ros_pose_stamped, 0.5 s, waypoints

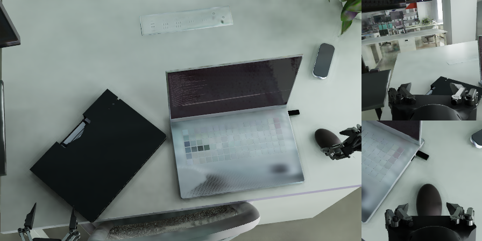R 530 -520 33, 37 22 -90, 50 -86 -1, 81. L 422 223 236, 95 -16 -27, -20 -97 -13, 83. Camera 177 -24 1247, 37 -6 -93, -16 -99 0
right_pose: {position: {x: 0.5303, y: -0.5205, z: 0.0332}, orientation: {x: -0.942, y: -0.254, z: -0.213, w: 0.060}}
right_gripper: {position: 0.0812}
left_pose: {position: {x: 0.4222, y: 0.2234, z: 0.2359}, orientation: {x: 0.787, y: -0.117, z: 0.605, w: 0.010}}
left_gripper: {position: 0.0833}

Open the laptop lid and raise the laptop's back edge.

right_pose: {position: {x: 0.5335, y: -0.5020, z: 0.1047}, orientation: {x: -0.925, y: -0.311, z: -0.208, w: 0.062}}
right_gripper: {position: 0.0747}
left_pose: {position: {x: 0.4441, y: 0.2446, z: 0.2007}, orientation: {x: 0.776, y: -0.231, z: 0.585, w: -0.052}}
left_gripper: {position: 0.0649}
